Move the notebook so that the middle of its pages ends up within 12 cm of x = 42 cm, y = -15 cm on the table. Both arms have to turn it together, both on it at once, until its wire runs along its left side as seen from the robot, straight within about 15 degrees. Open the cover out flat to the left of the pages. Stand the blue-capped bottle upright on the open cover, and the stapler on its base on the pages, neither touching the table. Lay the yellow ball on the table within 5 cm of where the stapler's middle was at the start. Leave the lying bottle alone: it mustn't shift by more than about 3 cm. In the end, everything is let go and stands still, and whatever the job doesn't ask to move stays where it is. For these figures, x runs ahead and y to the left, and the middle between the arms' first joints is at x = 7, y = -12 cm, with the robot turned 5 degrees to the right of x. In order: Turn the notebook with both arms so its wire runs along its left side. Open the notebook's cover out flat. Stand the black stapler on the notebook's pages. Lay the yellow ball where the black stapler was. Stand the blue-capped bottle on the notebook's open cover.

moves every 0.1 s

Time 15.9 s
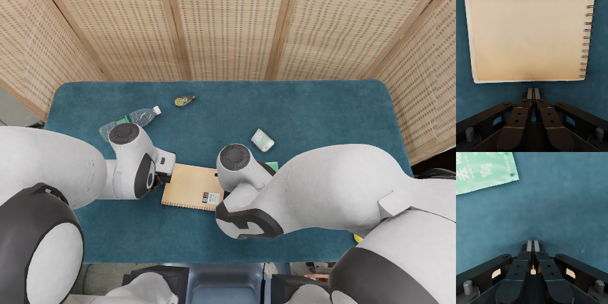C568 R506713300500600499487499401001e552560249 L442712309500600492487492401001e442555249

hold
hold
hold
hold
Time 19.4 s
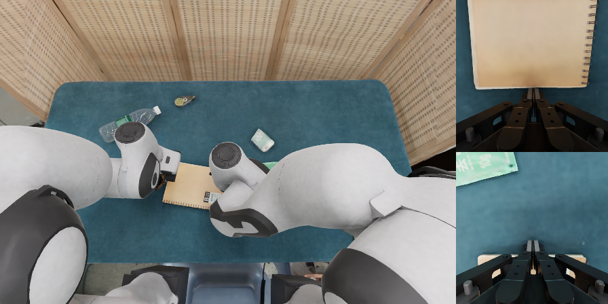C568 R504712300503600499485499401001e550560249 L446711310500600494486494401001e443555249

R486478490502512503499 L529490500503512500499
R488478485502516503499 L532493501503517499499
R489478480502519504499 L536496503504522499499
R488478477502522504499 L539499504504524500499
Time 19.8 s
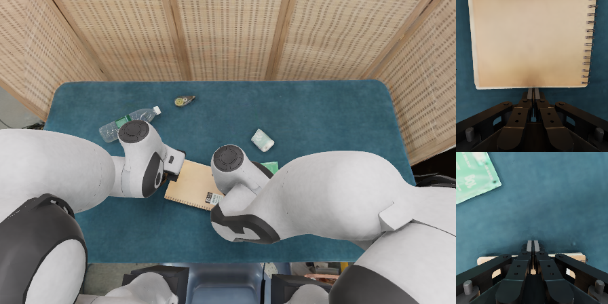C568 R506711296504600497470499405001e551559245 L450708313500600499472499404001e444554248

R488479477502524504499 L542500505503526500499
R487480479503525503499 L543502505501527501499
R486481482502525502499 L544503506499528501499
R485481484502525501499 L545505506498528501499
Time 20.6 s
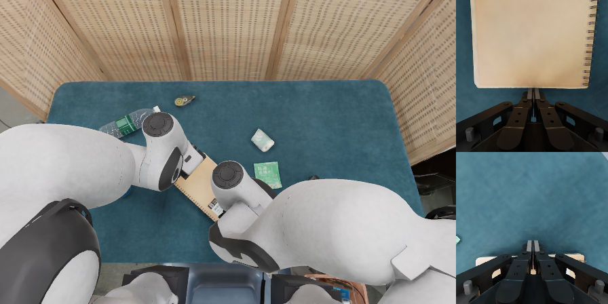C568 R509710283508599492432500426001e550555237 L466705322502600505434505425001e447555249

R483483503503512503499 L527515491494514503499
R483483505503509503499 L523514489494512503499
R483486507503506503499 L520517488494509503499
R483488509503503504499 L516519486495506502499
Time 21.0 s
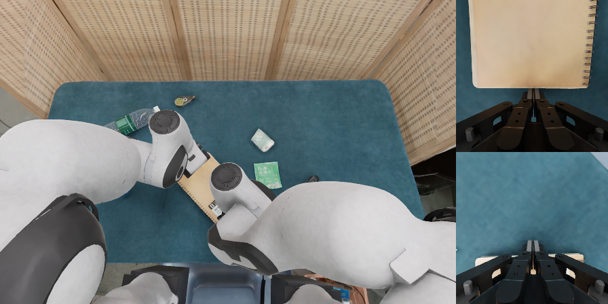C568 R509710281509599491427500432001e550555237 L469706323502600505429505430001e448556251

R483489511503502504499 L514520485495505502499
R483491512503502504499 L513521485495504502499
R483494512504502504499 L513522486495504502499
R482494513504501504499 L513521486496504502499
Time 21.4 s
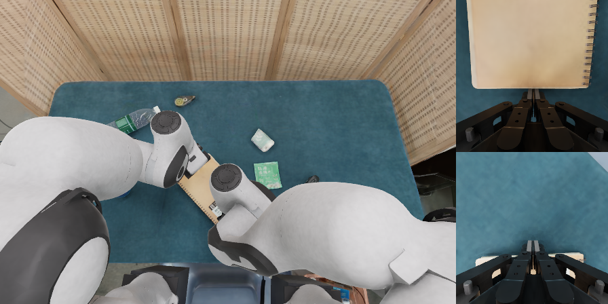C568 R509710280509599491426500433001e550555237 L469707323502600503428504430001e448557252

R482496513504501504499 L513521487496504502499
R483498514504500505499 L512521487496504502499
R483497515504500505499 L512519487496503502499
R484497516504500505499 L512517487496503502499
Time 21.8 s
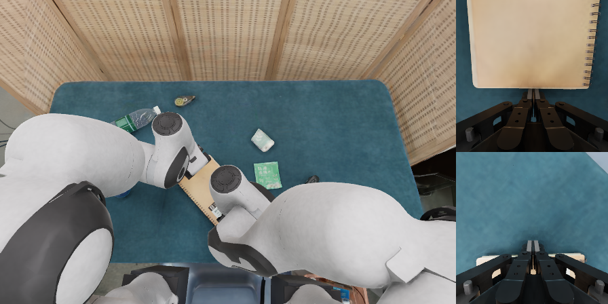C568 R509711279509599490426500433001e550555237 L469709322502600503428503431001e448558254

R484495516504500504499 L512515488497503502499
R484495517504500504499 L511514488497503502499
R484494517504499504499 L511513488497503502499
R483494517504499504499 L511513487497503502499
R483494517504499504499 L511513487497503502499
R483494517504499504499 L511513487497503502499
R489496510504499504499 L505512493497502502499
R495499504503498504499 L498511498497501502499
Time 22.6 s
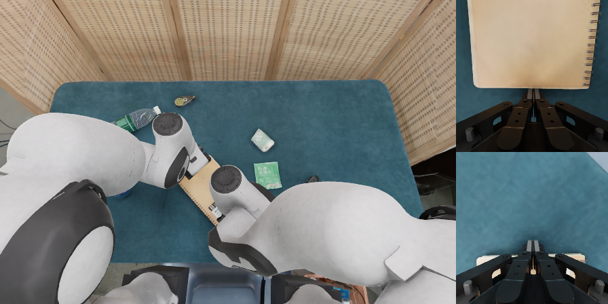C568 R509711279509599491426500433001e550555237 L469710323502600503428503431001e448558255

R501499499503497504499 L494507502496498502499
R507500493502496503499 L491503505496496502499
R509489495502489503540 L491495503497488502523
R510478498502483503540 L491487501497481501523
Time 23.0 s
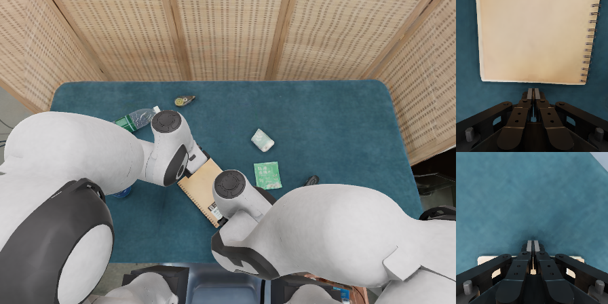C568 R509712279506600493429499429007e550555237 L468709323501600502431502428008e448558254

R512476506503478504540 L490486495498476501522
R513478511504476504540 L488486490498474501510
R516485514503475504540 L485488484498473501500
R516492515503474504540 L483492478498472501500
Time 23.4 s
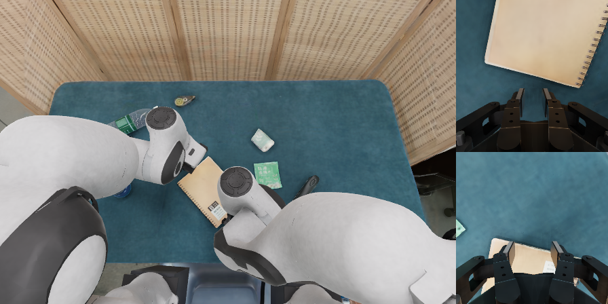C568 R510707283504600498449500414053e552553233 L465706323501600501450502413024e447556251

R516497517502473505537 L483494474498472501500
R516499518502473505525 L483495473498472501500
R516501519502473505514 L484495474499472501500
R514503519502474505500 L485495475499472501500
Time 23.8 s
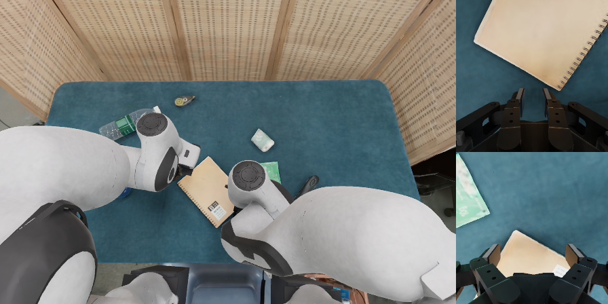C568 R514706290500600502475502403085e554553234 L460706317501600500475500403024e446554247

R512507515501476504500 L485495476500472501500
R509510512501478504500 L486495477500472501500
R506517508500485503500 L486495477501471501500
R505523507499492502500 L487496477501471501500
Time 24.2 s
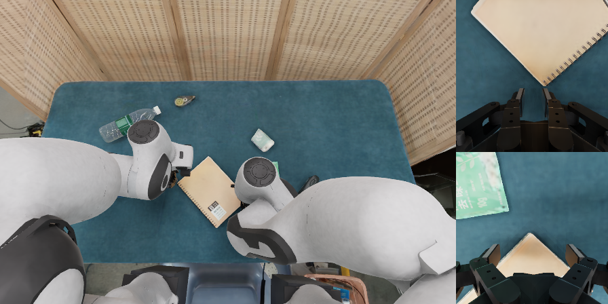C568 R517708293496600504494503400085e555555237 L456705312500600499503499400024e445553243

R503520504499496501500 L489498480501474500500
R502515503499497501500 L491500482501477500500
R499508502 L493505486501484500500
R498503502 L496509490500490500500
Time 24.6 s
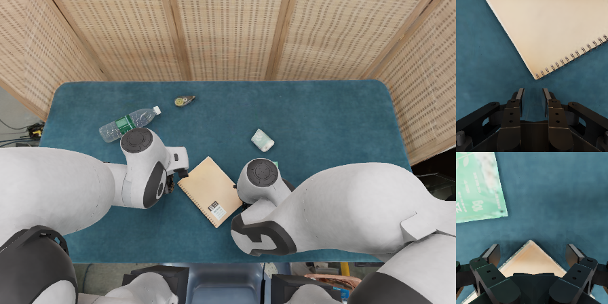C568 R517713294495600503496503400085e554557243 L453706308500600500522500402024e444552241

R499500502 L497511492500494500500
R499500502 L498512494500496501500
R500503501 L499513496500497501500
R500505501 L499515497499497501500
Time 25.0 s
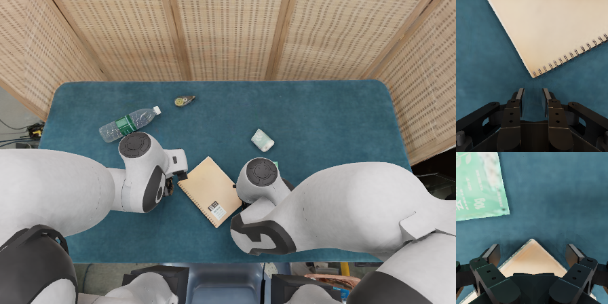C568 R517712294495600503497503400085e554557243 L453707306501600501525501403024e444552242

R501507500 L500516498
R501509500 L500516499
R500509500 L500515499
R500508500 L500514500
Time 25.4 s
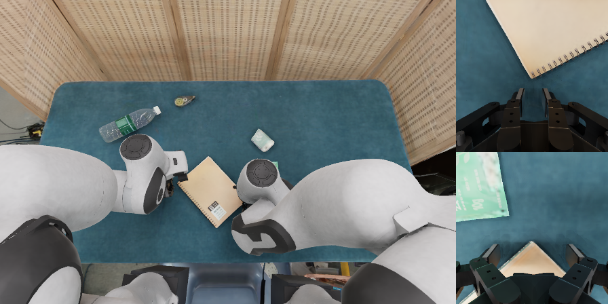C568 R517714294495600503498503400085e554558244 L452709306501600501525500403024e444553244

R499506501 L500513501
R499505501 L500512501
R500503501 L501510501
R500503501 L501509501
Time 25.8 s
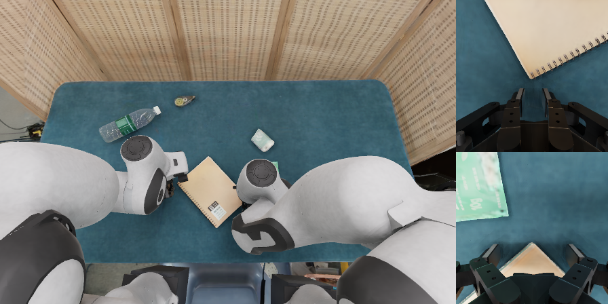C568 R517715294495600503499503400085e553558246 L452710306501600501525500403024e445553245

L501509502
L501508502
L501508502
L501506502
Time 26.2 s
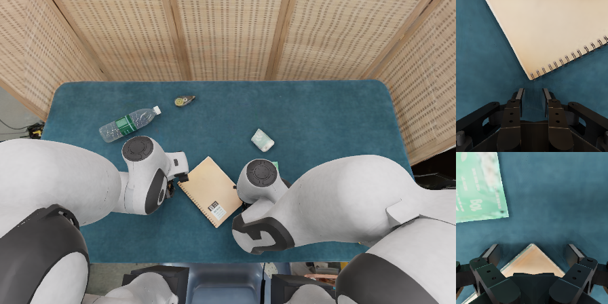C568 R517716294495600503498503400085e553559246 L453711306500600500527500404024e445554246

L500504502
L499501502
hold
L499498500
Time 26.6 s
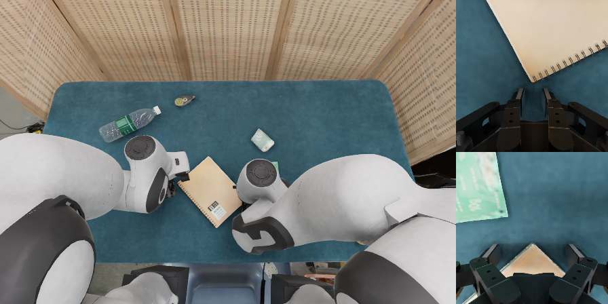C568 R517716294495600503497503400085e553559247 L453713306500600500527500404024e445555248

L499498499
L500498499
L500498499
L500498499
L500498499
L500498499
L500498499
L500498499
L500498499
L500498499
L500498499
L500498499
L500498499
L500498499
L500498499
L500498498
L500499498
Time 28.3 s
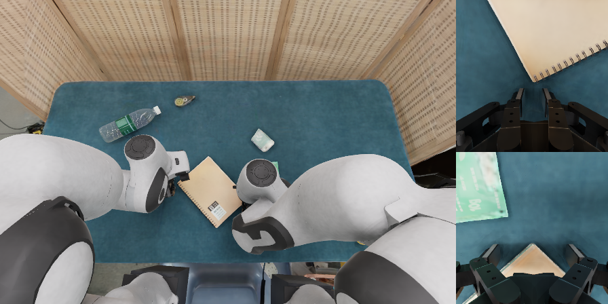C568 R517716294495600503497503400085e553559247 L453712307500600500526500404024e445555248

L500500497
L500500498
hold
hold
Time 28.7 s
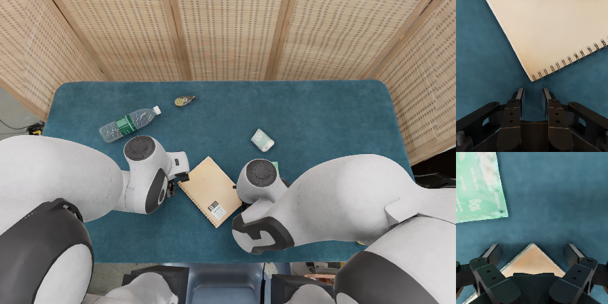C568 R517716294495600503497503400085e553559246 L453712306500600500527500404024e445554248

R498499500 L505500500
R495500500500501500500 L510501501500501500500
R493500502 L514501500
R491501505 L516502499
R490502507 L516502497
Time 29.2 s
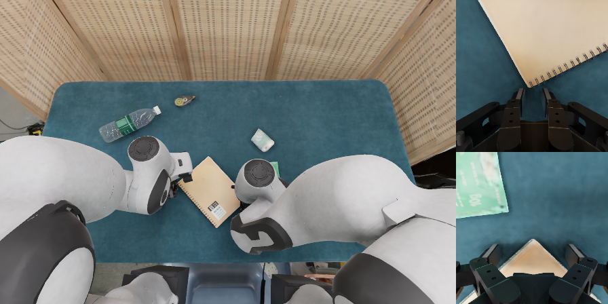C568 R516715295495600503497503400085e552559246 L455712306500600500526500403024e446554248

R489503508 L516502496
R489504508 L515501495
R488504507 L515501494
R486502509 L516499492
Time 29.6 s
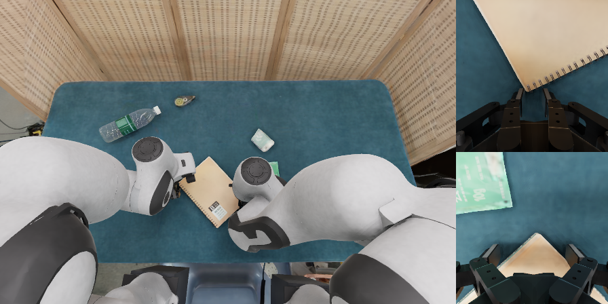C568 R515715296496600503497503400085e552559246 L457712305500600500527500404024e446554247

R484500510 L518498491
R484494510 L517494491
R483488510 L517490492
R484484507501505502500 L519490495500506500500
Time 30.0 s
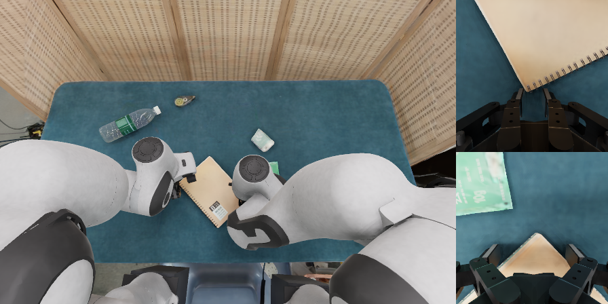C568 R515715296498600501497501400085e552559246 L458711305500600501528501404024e446554246

R486480504501508502500 L521491498499510500500
R488479499501514503500 L525494501499515500500
R490479494502519503500 L529498505498520500500
R492480490503523503500 L534501509498524500500
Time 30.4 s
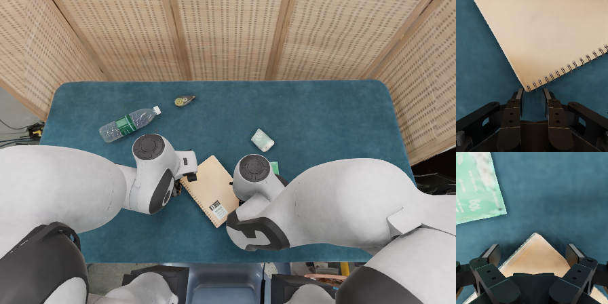C568 R516713294499600500487500401085e552557243 L460708308500600503518503402024e446553243

R492480487503525503500 L538503511497527500500
R491481486504527503500 L541505513497529500500
R491482487504527503500 L543509513496530500500
R490484489505527504500 L544512512496530501500
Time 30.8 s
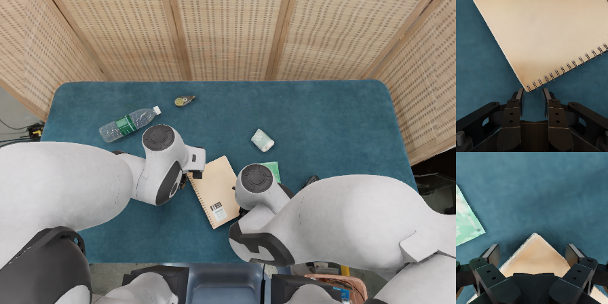C568 R518712287500600500463500407085e553555238 L466704313500600504494504400024e447553244

R490485493505525504500 L543516510495528501500
R490486499505521504500 L538518505495522501500
R490486503505518504500 L534519501495519500500
R490486506505516504500 L530519499495517500500
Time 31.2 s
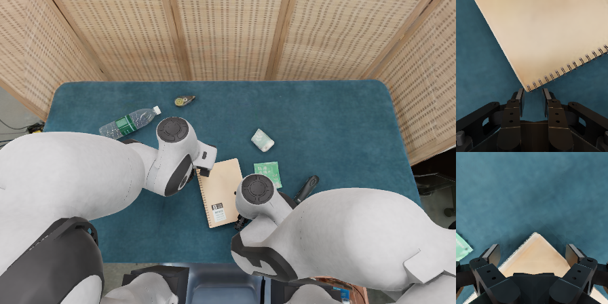C568 R519712282501600500447501415085e553554235 L473704318500600505475505403024e449554246

R490486508505514504500 L527519497494515500500
R490486509505513504500 L526518495494514501500
R490486511505510504500 L522518493494511501500
R491486512505509504500 L522518492495510501500
